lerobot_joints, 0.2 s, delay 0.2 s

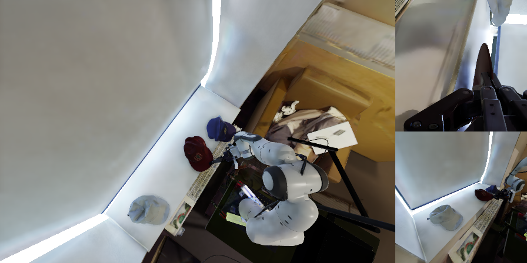R joints -59 36 6 -134 68 104 -79, 393 -122 44, 54 81 -23, 13 19 97, 3. Camera 465 -61 1112, 13 -20 -97, -84 -54 0
{"j1.pos": -58.9, "j2.pos": 36.5, "j3.pos": 6.4, "j4.pos": -134.5, "j5.pos": 67.6, "j6.pos": 103.9, "j7.pos": -79.5, "grip.pos": 4}

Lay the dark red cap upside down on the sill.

{"j1.pos": -59.0, "j2.pos": 27.4, "j3.pos": 7.6, "j4.pos": -139.7, "j5.pos": 70.5, "j6.pos": 101.6, "j7.pos": -74.1, "grip.pos": 0}
